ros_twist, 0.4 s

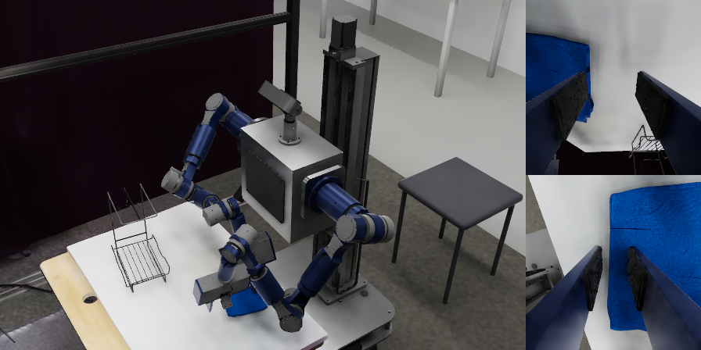R 246 116 31, -13 21 -97, 96 -21 -18, 23. L 396 133 63, -4 -37 -93, 99 -11 0, 46. Base. Head 0 48. Camera 983 1292 1402, -45 -69 -56, -84 54 0

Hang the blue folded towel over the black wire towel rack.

right_twist: {linear: {x: 0.008, y: -0.003, z: 0.057}, angular: {x: -0.01, y: 0.02, z: -0.01}}
right_gripper: {position: 0.046}
left_twist: {linear: {x: -0.004, y: -0.017, z: -0.014}, angular: {x: 0.00, y: 0.00, z: 0.01}}
left_gripper: {position: 0.046}
cmd_vel: {linear: {x: 0.000, y: 0.000}, angular: {z: 0.000}}
head: {pan: 0.00, tilt: 0.00}
